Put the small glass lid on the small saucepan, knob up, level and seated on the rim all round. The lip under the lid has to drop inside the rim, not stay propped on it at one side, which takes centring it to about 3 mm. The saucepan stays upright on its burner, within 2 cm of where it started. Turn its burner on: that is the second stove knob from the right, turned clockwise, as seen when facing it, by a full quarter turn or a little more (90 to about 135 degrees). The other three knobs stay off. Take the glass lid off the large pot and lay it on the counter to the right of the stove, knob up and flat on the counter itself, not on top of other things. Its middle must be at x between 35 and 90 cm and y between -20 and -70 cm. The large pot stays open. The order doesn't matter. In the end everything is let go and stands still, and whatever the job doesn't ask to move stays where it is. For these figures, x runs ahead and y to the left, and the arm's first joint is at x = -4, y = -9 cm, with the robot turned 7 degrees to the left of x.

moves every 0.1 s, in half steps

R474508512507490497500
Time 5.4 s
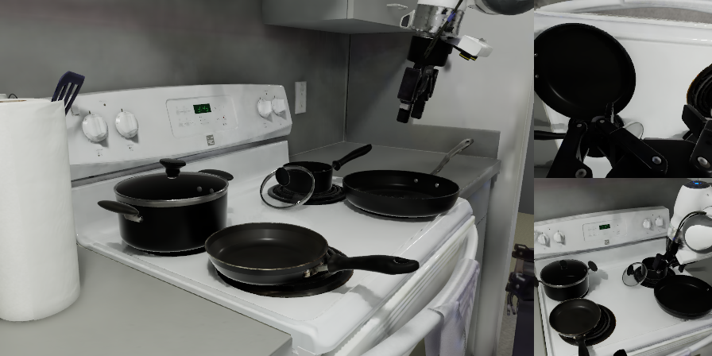C514 R571529482484598510444500417089e697443455

R448518524511480493500
R402532545522464488500
R362542561528454482500
R334550572531446479500
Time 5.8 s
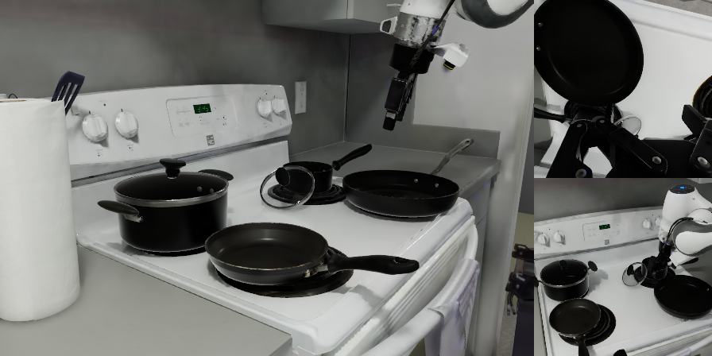C514 R564532486486597518455510411089e690442458

R318558574531442477500
R312562577531442477500
R312562577530442478500
R318564578528444477500
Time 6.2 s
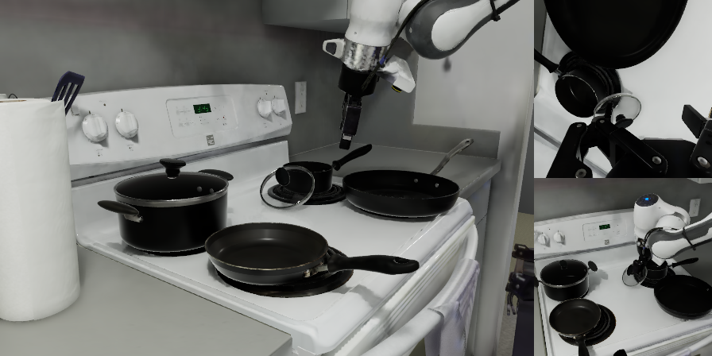C514 R541541497489594532484530406089e663444470

R326566581528444477500
R346562574527452479500
R365560567526458481500
R395548553521470485500
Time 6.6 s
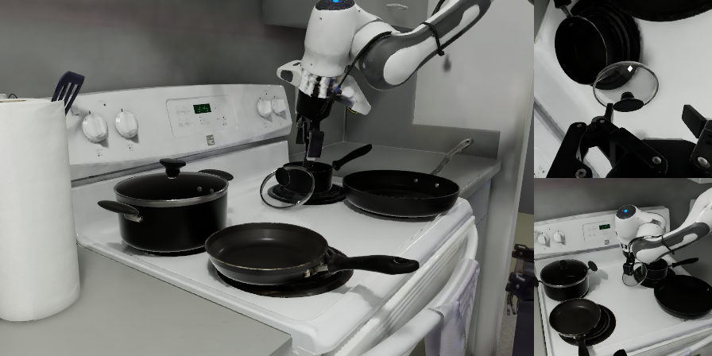C514 R518553508488590542514543411089e641456481

R420534542516478489500
R447514529511486493500
R467498520508492495500
R483488513507496497500
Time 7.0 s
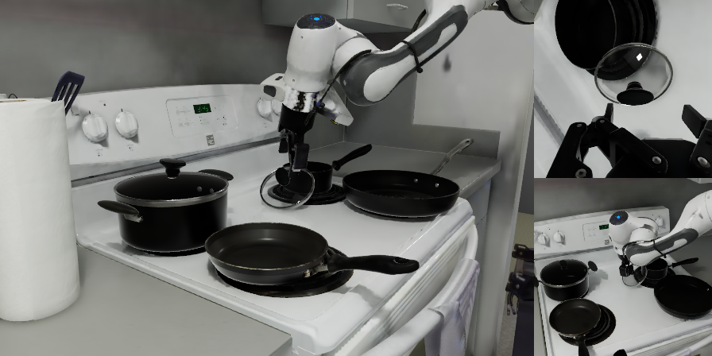C514 R511558511488589544521545413089e634462483

R489484510507498497500
R492486509507498497500
R495488509507498497500
R493492507
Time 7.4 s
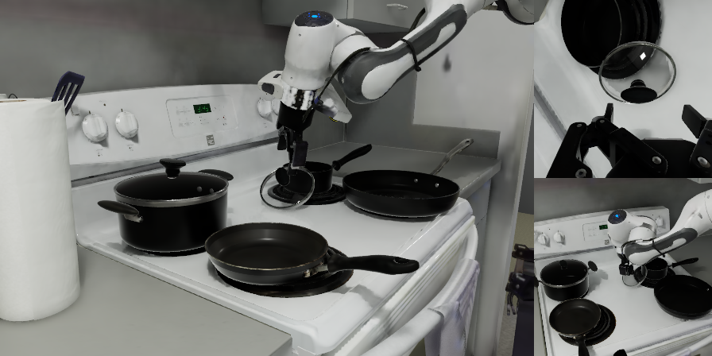C514 R511556512488588545522547414089e633462483

R494496506
R498500503
hold
hold
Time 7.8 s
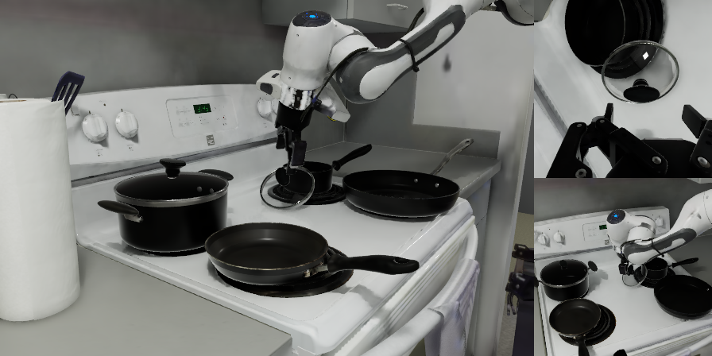C514 R510556513489588546523548415089e633463483

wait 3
R497522512497498501500
R495544527
R492560535494496501500
R489570538493496503500
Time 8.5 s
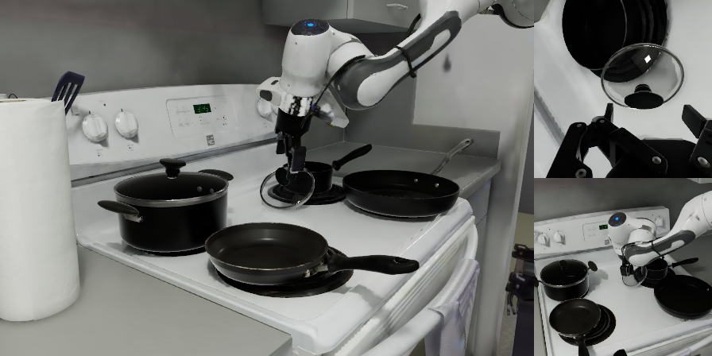C514 R510559515489588546523547415089e632464484

R487560529493496503500
R489544521
R489524510498498503480
R489508503498498503480
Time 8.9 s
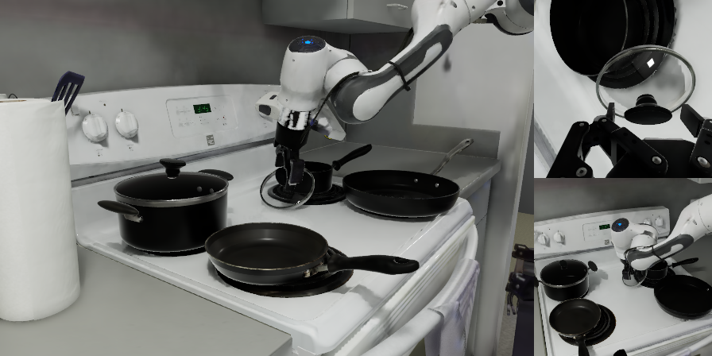C514 R510568519490589545524546414080e629467486

R489500498498498503483
R492498498497498505494
R492500498
R495502497
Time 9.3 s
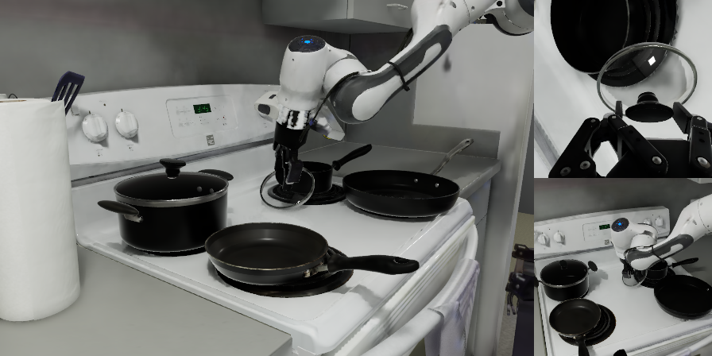C514 R509567519489589545524546415068e629468486

R497502498
hold
R503504499
R504504498
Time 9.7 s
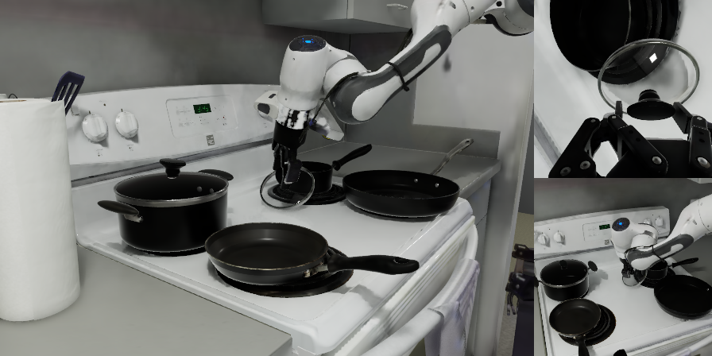C514 R508567520487589544524546414068e629468487

R505502496
R505500496500500500460
R503498495500500500460
R502494497500500500460
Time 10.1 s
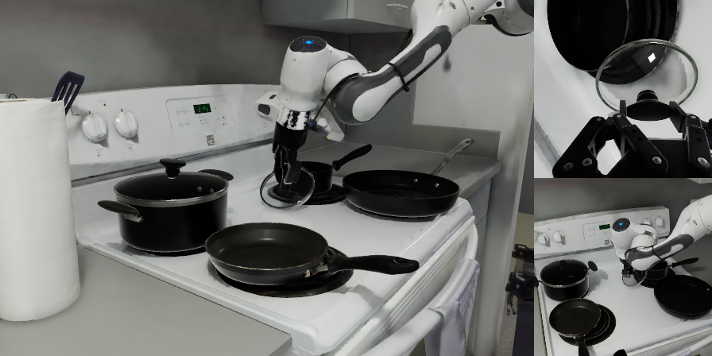C514 R508568519487589543524545414059e629468487

R504492498501502498460
R504488498501502498460
R502486497501502498460
R503454499495504504490
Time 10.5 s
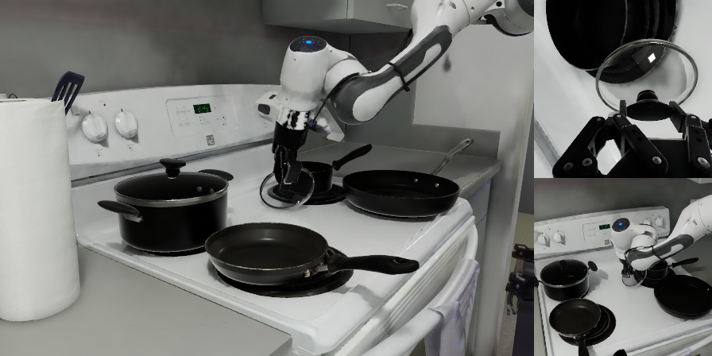C514 R508568519487589543524545414059e630467487

R503424502489506507490
R517396527472510518490
R530378551463514526490
R557400594450516535490
